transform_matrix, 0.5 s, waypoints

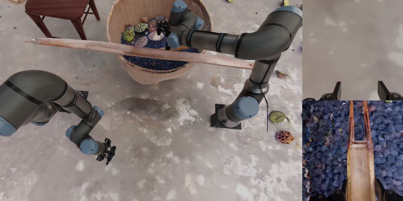R 417 -75 302, -13 9 -99, 98 -10 -14, 44. L -290 258 105, -2 -7 -100, -97 25 0, 59. Camera -299 -19 1230, 33 2 -94, 10 -100 2
right matrix: 0.112 0.985 -0.135 0.417 0.991 -0.100 0.090 -0.075 0.075 -0.144 -0.987 0.302; gripper: 0.044
left matrix: -0.246 -0.969 -0.017 -0.290 -0.967 0.247 -0.070 0.258 0.072 -0.001 -0.997 0.105; gripper: 0.059

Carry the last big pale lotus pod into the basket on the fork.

right matrix: 0.110 0.985 -0.136 0.417 0.991 -0.098 0.091 -0.085 0.076 -0.145 -0.987 0.274; gripper: 0.005
left matrix: -0.246 -0.969 -0.017 -0.290 -0.967 0.247 -0.071 0.258 0.073 -0.001 -0.997 0.105; gripper: 0.058
